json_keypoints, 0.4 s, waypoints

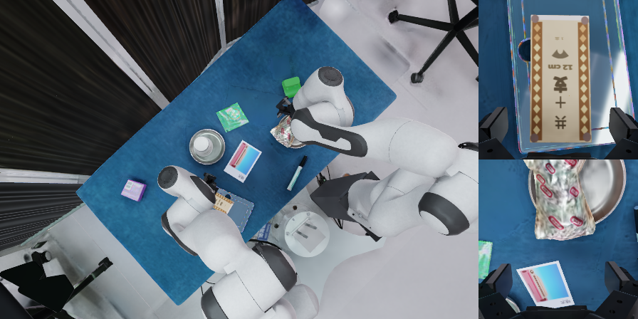R 391 -190 162, -1 31 -95, -100 -4 0, 80. L 402 186 48, -30 -10 -95, -31 95 -1, 85. Camera 312 105 1496, 8 -6 -99, -67 -74 0
{"right": {"points": [392.6, -227.5, 275.7, 441.2, -188.4, 161.7, 341.5, -192.1, 161.6]}, "left": {"points": [437.9, 198.7, 161.8, 386.0, 236.1, 47.6, 418.5, 136.5, 48.2]}}

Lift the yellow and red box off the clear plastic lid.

{"right": {"points": [392.7, -227.5, 275.7, 441.5, -188.5, 161.7, 341.6, -192.1, 161.6]}, "left": {"points": [434.9, 198.1, 143.5, 382.6, 236.5, 29.8, 416.0, 137.1, 29.1]}}
